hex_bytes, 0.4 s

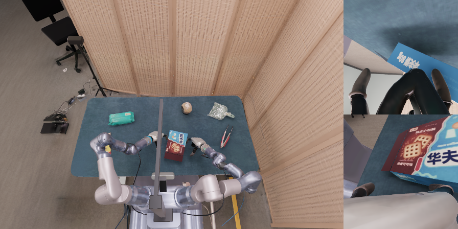R 141 1294 476, -65 70 -29, -23 19 96, 97, tips -10 68 139, -19 154 143, -23 81 89, -39 73 79, -55 74 71. L -53 1279 502, 64 64 -43, 44 15 89, 96, tips 29 66 138, 42 150 141, 34 79 81, 48 76 68, 58 79 49. Camera 1383, 1 86 51, 100 -1 0

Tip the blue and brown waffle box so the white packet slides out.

85374F7F75F76D360201D80080080080080080080080080080080080080080080078B75282861690AA2E000800800800800800800800800800800800800800800800
